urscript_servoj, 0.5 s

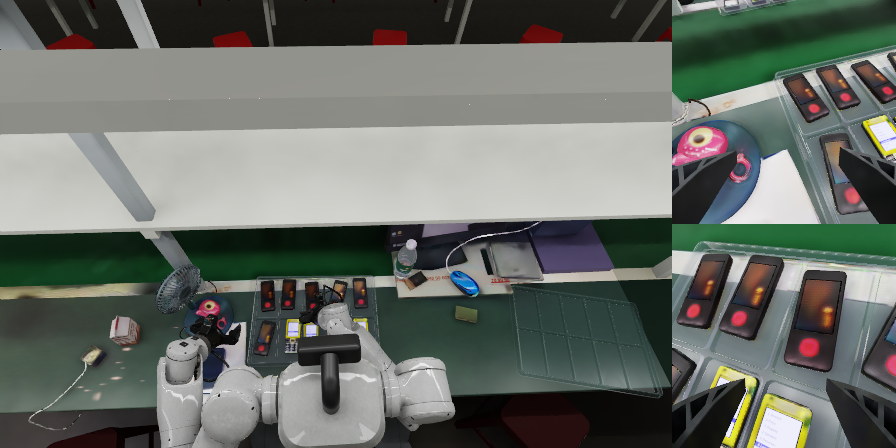R joints -92 -81 52 -111 62 58 -55, 347 50 77, 44 33 -84, 28 -93 -22, 61. L joints 139 -64 -131 -133 -18 46 -40, 292 336 175, 65 -23 -72, -34 -94 0, 90. Camera -135 3 1391, 55 -4 -83, -6 -100 1
servoj([-1.5977, -1.4208, 0.8991, -1.9372, 1.0898, 1.0041, -0.9551]) # right
rq_move(81) # right
servoj([2.4258, -1.1175, -2.2813, -2.3203, -0.3074, 0.7965, -0.7057]) # left
rq_move(0) # left

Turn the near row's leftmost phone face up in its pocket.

rq_move(79) # right
servoj([2.4658, -1.0874, -2.2388, -2.3514, -0.3404, 0.8279, -0.6326]) # left
